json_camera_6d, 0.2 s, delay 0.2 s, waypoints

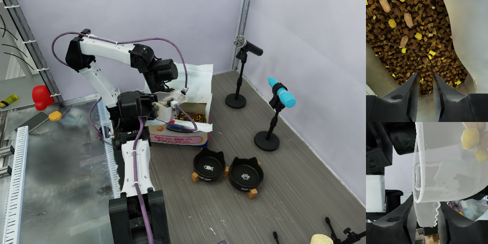R -150 -85 819, 14 -57 81, 12 82 55, 26. L -94 -43 1003, 29 77 57, -45 63 -63, 16. Camera 843, 0 -70 -72
{"right": {"position": [-0.150, -0.085, 0.819], "rotation": [0.984, -0.018, -0.177, 0.115, 0.824, 0.555], "gripper": 0.026}, "left": {"position": [-0.094, -0.043, 1.003], "rotation": [0.842, 0.077, -0.534, -0.454, 0.635, -0.625], "gripper": 0.016}}

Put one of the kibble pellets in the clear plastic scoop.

{"right": {"position": [-0.150, -0.086, 0.819], "rotation": [0.983, -0.023, -0.183, 0.124, 0.818, 0.561], "gripper": 0.000}, "left": {"position": [-0.099, -0.039, 1.008], "rotation": [0.841, 0.070, -0.536, -0.453, 0.631, -0.630], "gripper": 0.015}}
